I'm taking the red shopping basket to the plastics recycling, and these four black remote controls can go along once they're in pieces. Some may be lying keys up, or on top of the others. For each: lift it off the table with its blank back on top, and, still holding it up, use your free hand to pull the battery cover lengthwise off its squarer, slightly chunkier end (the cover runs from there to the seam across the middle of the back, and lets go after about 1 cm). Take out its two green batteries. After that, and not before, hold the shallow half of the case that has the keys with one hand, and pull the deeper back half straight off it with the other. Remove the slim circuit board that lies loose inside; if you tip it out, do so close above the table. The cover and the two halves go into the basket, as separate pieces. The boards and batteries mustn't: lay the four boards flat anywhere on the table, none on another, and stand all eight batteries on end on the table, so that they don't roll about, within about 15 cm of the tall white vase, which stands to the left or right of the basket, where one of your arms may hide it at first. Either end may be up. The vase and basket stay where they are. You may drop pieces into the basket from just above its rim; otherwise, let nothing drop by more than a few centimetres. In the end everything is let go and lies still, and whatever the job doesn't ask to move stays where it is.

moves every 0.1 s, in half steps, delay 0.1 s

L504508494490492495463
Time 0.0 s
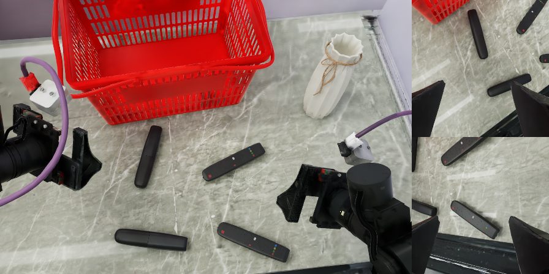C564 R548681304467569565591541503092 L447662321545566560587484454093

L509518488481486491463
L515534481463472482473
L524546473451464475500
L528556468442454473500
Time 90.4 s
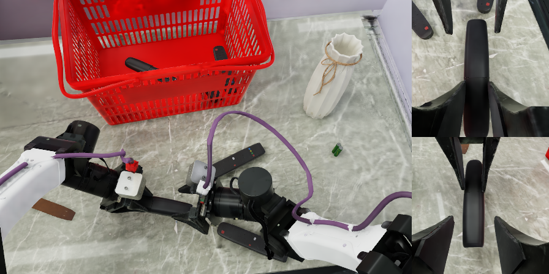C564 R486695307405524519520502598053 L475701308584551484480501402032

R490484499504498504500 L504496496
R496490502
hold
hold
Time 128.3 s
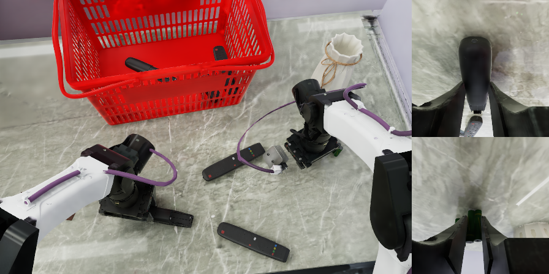C564 R571718345507600503452501588019 L470720308500600498520502598032

R500508504
R500508502
R500508500
R500506498
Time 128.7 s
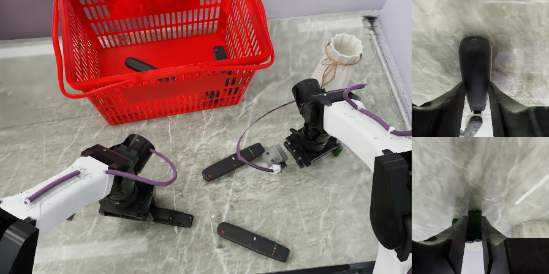C564 R571719346507600505452499588019 L470720308500600498520502598032

R500506498
R500506498
R500506498
R500506498
R500504498
R500504498
R500504498
R500504500
R498504500498502500536
R498504500498500500536
R498500500500500500528
R500486504
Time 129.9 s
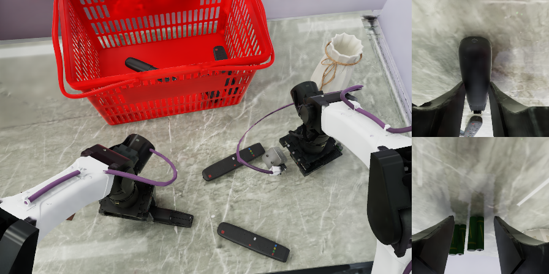C564 R571722345508600502452502588053 L470720308500600498520501598032

R498480506
R500480506
R498480506
R500480506
R498480506
R486472499
R474464492
R475442484
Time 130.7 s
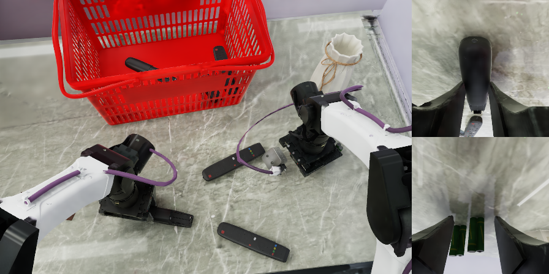C564 R571721345508600503452501588054 L470720308500600498520501598032

R476428473
R469404452504508506500
R459386440507514514500
R426406432518526531500
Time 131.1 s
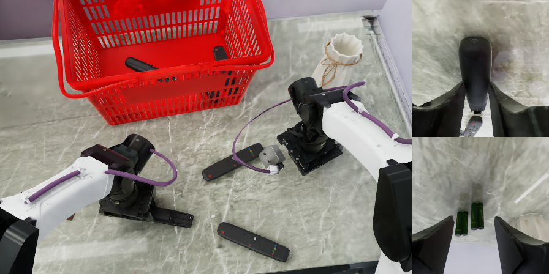C564 R567708342506600508454495589054 L470720308500600498520501598032

R398442426523536545500
R380484423523542557500
R367502440524546568500
R360500460523548578500
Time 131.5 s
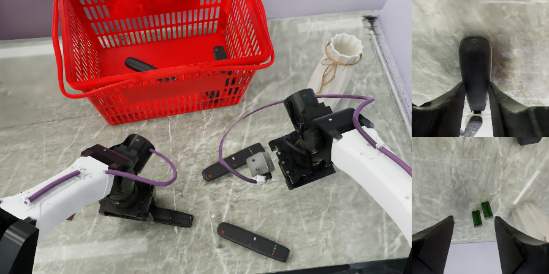C564 R554701328488597519470478593054 L470720308500600498520501598032

R354490469523546586500
R347482473517542591500
R343478471510536595500
R339474470502528598500
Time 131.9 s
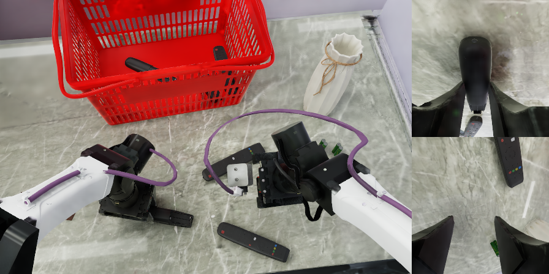C564 R538702320464588530495466594054 L470720308500600498520501598032

R338470468496522602500
R336464466490512602500
R334458464486506603500
R330450462480496601500
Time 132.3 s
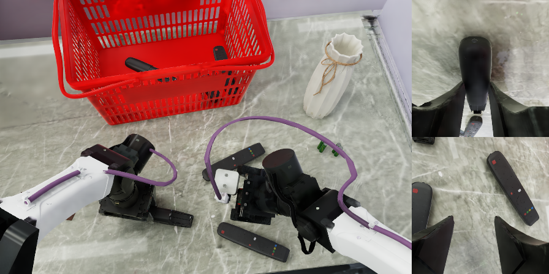C564 R519704312436569533518472594054 L470720308500600498520501598032

R328450458476488601500
R336478468477486585500
R347502477482486571500
R372516494491490552500
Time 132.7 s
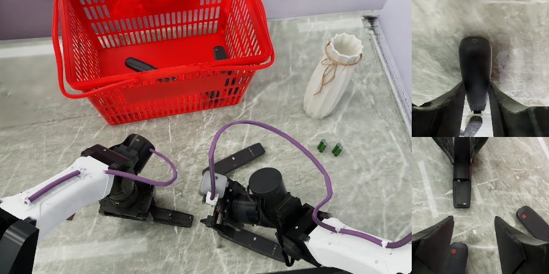C564 R498706306414545524523494597054 L470720308500600499520501598032

R395516506502494540500
R417498517508496531500
R424482526514498529500
R442468525515500525500
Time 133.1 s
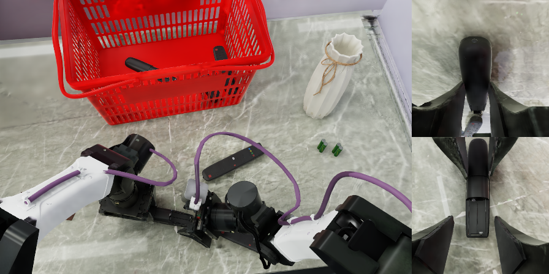C564 R487716304409537518521504598054 L470720308500600499520501598032

R459468520513500519500
R471472512511500515500
R475474513509500513500
R475476511509500511500
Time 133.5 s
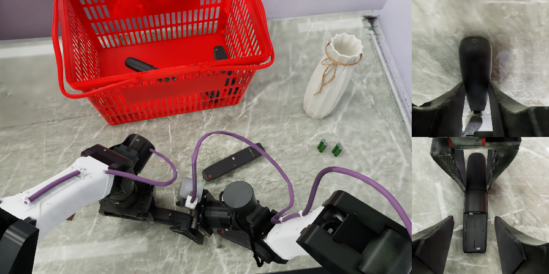C564 R484715305407532519520502598054 L470720308500600499520501598032

R477478511507500510500
R479482509506500508500
R488490507504500506500
R496498504
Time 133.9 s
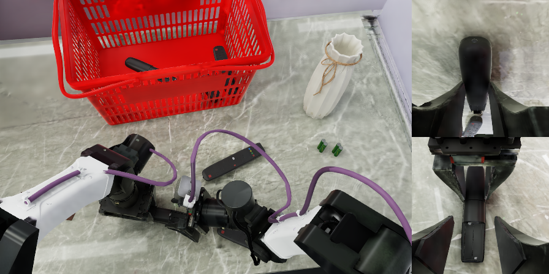C564 R481712306406528519520500598054 L470720308500600499520501598032

hold
hold
hold
hold
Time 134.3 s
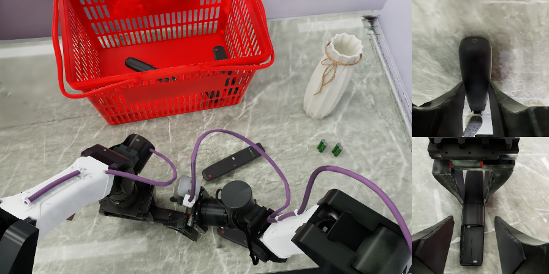C564 R480712307406526519520500598054 L470720308500600499520501598032

hold
R494506500
R486510501500502498500
R480520501
R476526501
R484530503
R492526506
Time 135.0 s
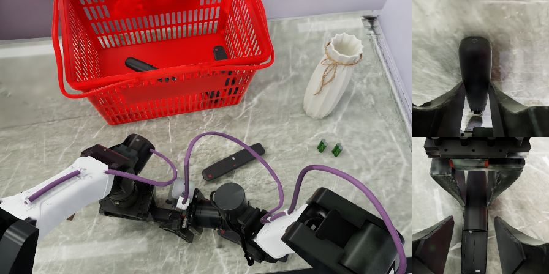C564 R478715306406528519520500598054 L470720308500600499520501598032

R496518506
R496508504
R498504504
hold
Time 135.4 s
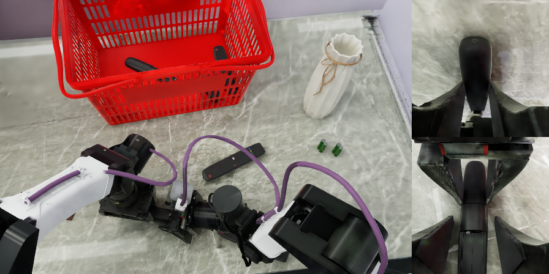C564 R477719307406527520520500598054 L470720308500600499520501598032

hold
hold
hold
hold
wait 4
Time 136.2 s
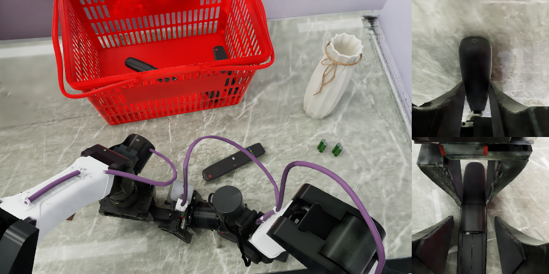C564 R477719307406526520520499598054 L470720308500600499520501598032

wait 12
R500502498498502500460
R500502498498502500460
R502502500498502500460
R502502500500502500466
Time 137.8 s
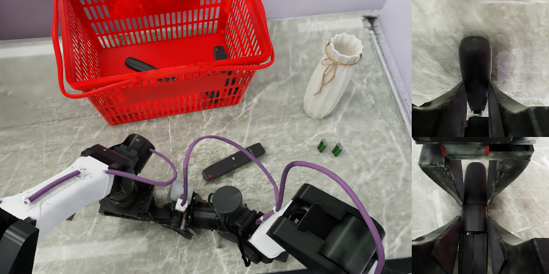C564 R477719307405526519520500598034 L470720308500600499520501598032

R502502500500502500466
R502502500500502500466
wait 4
R523552485487502481490
R544600469474504466490
R569644450461504450490
R596686430448506433490
R626720407437506416490 L502494500
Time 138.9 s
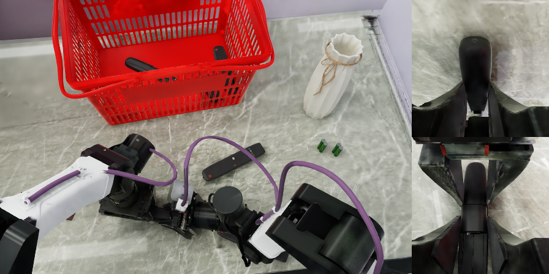C564 R476719307405526520520500598034 L470720308500600499520501598032

R657756383426508399490 L502488500
R657754383426508399490 L500484500
R655746385428508402490 L500478500
R655744385428508402490 L496470500
R655744385428508402490 L494464502
R655744385428508402490 L488458501
R655744385428506402490 L482452503
R657742385428506404490 L484454501
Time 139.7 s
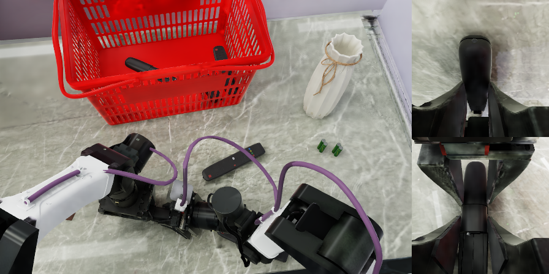C564 R476719307406526521521500598034 L470719309499600499520501598032

R657740385428506404490 L488454501
R657740385428506404490 L488460497
R657740383428504404490 L490466497
R657740383428504404490 L494470496
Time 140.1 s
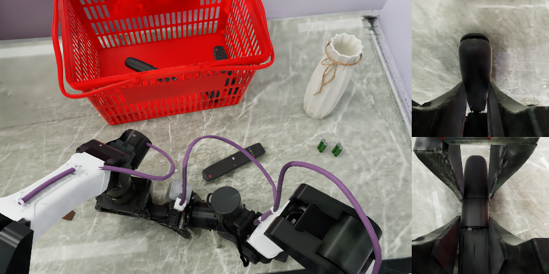C564 R476719307406526521522500598034 L468717309499600499520501598032

R657740383428504404490 L494472496
R657740383428504404490 L496474494
R657740383428504404490 L502480494
R657740383428504404490 L508488494
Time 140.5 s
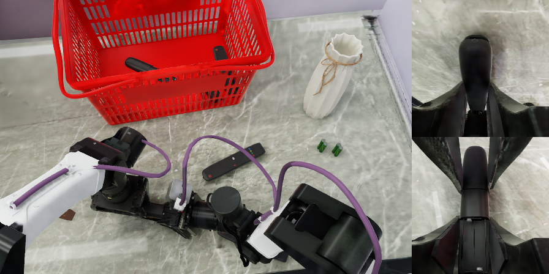C564 R476719307406526521522500598034 L467714310498600500519501598032

R657740383428504404490 L508498492
R657740383428504404490 L508502492
R659740383428504404490 L508504492
R657740383428504404490 L506504494
R657740383428504404490 L504504494
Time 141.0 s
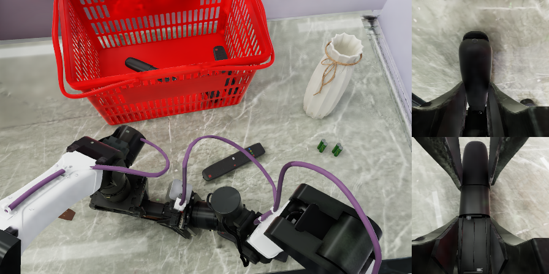C564 R476719307406526521522500598034 L467713310499600500519500598032

R659740383428504404490 L504504496
R657740383428504404490 L502504496
R657740383428504404490 L500504496
R657740383428504404490 L498506498
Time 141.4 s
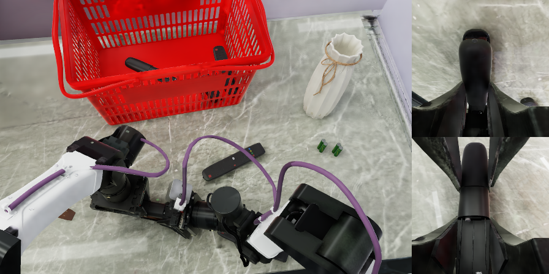C564 R476719307406526521522500598034 L467713309500600500520500598032

R657740383428504404490 L498504498
R659740383428504404490 L498504498
R657740383428504404490 L498504498
R657740383428504404490 L498504498
R657740383428504404490 L498504498
R657740383428504404490 L500504498
R657740383428504404490 L498504498
R659740383428504404490 L476496501
R657740383428504404490 L452488503
R657740383428504404490 L427460516
R657740383428504404490 L412432527
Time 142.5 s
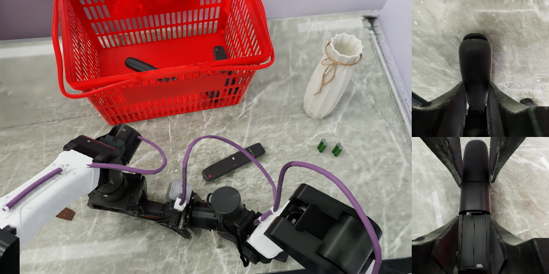C564 R476719307406526521522500598034 L465713310500600499519501598032

R621696411442504424490 L441398549
R584650439457502443490 L480372569506504498490
R554598461472500462490 L500362568516506495490
R529556480485500479490 L497372552520506495490
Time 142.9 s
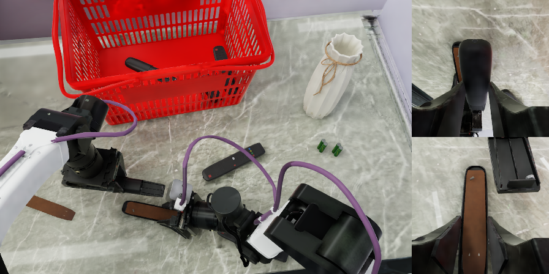C564 R476719307406525521522500598034 L456698321502600504517495598032

R519524487493498490490 L478382533533502492490
R506492496502498500490 L468374536547500487490
R508496496 L467360556565500484490
R508498496 L473348579577502481490
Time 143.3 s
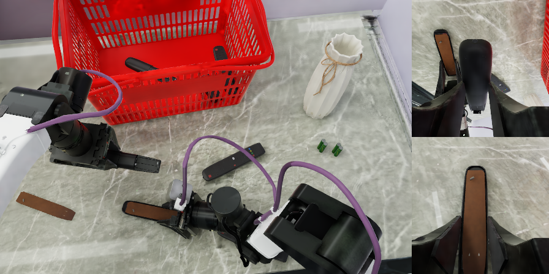C564 R476719307406525521522500598034 L454683328506598518517481597032

R508498494 L489370587569504484490
R508498496 L499394588559504487490
R508498494 L505410586551504491490
R508498494 L505414582549502493490
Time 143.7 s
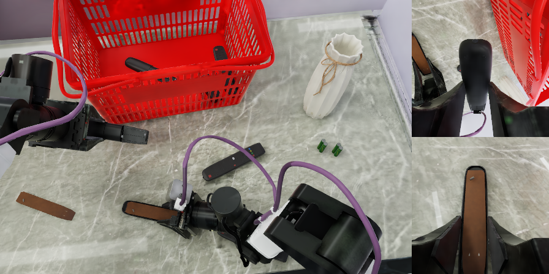C564 R476719307406525521522500598034 L451668337512589543515455588032

R508498494 L501414584549502493490
R506498494 L501414586547500493490
R504498496 L501414588547500493490
L501416590544500495490
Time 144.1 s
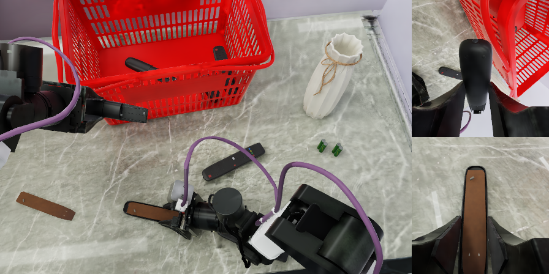C564 R477719307406526522522500597034 L451661345514581557514442580032

L503408610550502495490
L504396632558500493490
L511414651554500495490
L515434655546500495490
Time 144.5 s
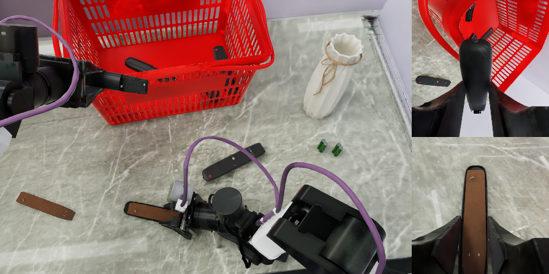C564 R477719307406527521522500598034 L452654358516571568513430570032

L518458641534502496490
L519472623528502498490
L517470593524502497490
L516464573522500497490
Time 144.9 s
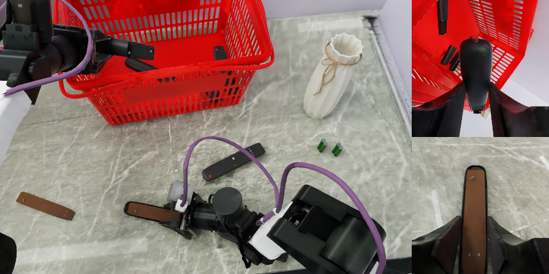C564 R477719307406527521522500598034 L454655377516566574512424564032

L509452551522500497490
L506448536522500497490
L505450524520500499490
L505452522520500499490
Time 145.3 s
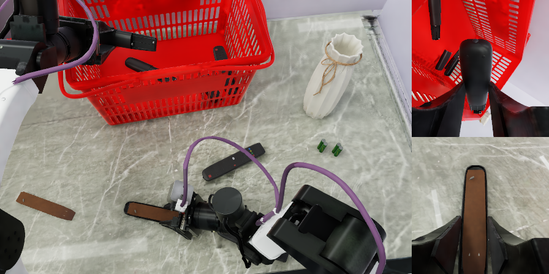C564 R477719307406527521522500598034 L454656382516564575512424563032

L505452522520500499490
L505454522520500499490
L505458520518500499490
L503470514512500499490
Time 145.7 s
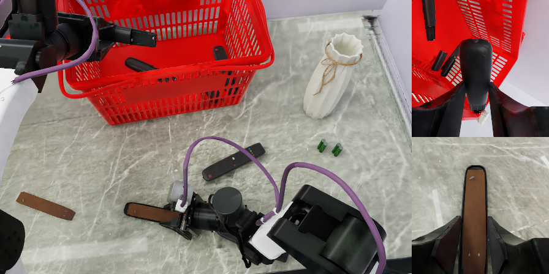C564 R477719306406527520521500598034 L454653384517561577512421560032

L504482508508500500490
L504494502
L502504500
L502506498
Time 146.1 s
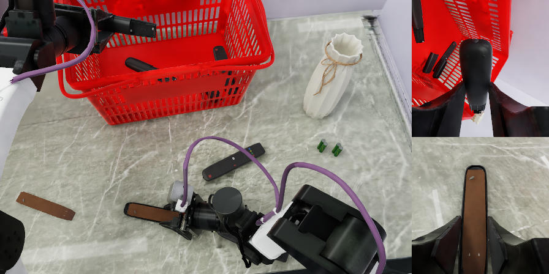C564 R477719306406527520521500598034 L455649385517557581511418556032

L500508496
L498508496
L498508496
L498508498
L498508498
L498508498
L500508498
L500508498
L500508498
L500508498
L500506498
hold
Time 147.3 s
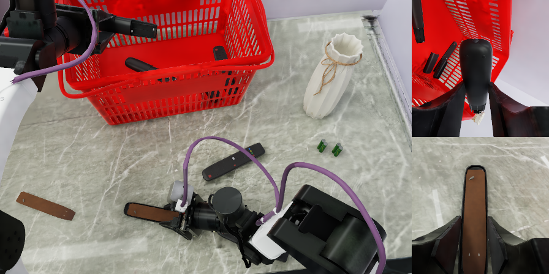C564 R477719306406527520521500598034 L455650385517557580512418556032

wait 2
L500500498498500500515
L500500498498500498515
L500500498498500498514
hold
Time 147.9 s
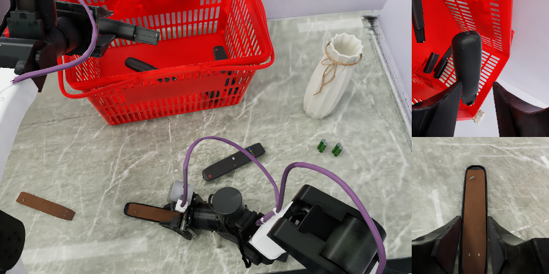C564 R477719306406527520521500598034 L455650385517557580512418556045

hold
hold
hold
L497500476494500500500
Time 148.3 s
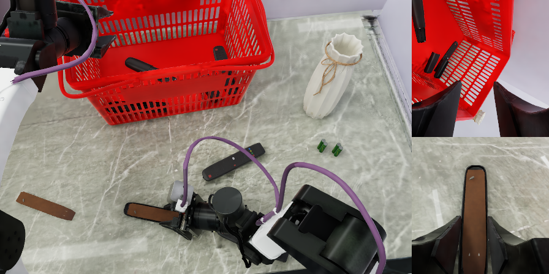C564 R477719306406527520521500598034 L455650385517558580512418556046

L497498452490500499500
L494498432486500499500
L493488417486500499500
L495474414488502497500
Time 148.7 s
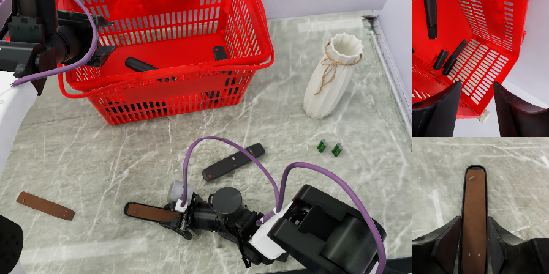C564 R477719306406527520521500598034 L454654380516563576513423562046

L495472414490502497500
L496484392482502497500
L496496370474502496500
L497506350468504498500
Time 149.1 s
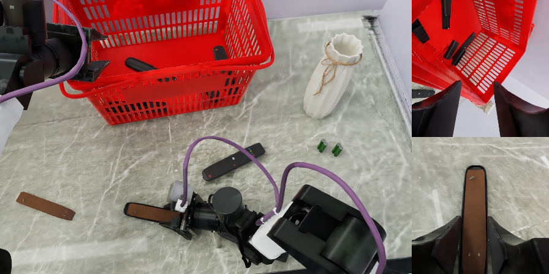C564 R477719306406527520521500598034 L453651368516568572513427567046

L499510342464504498500
L503524340460504500500
L509540342456504499500
L513564347452504501500
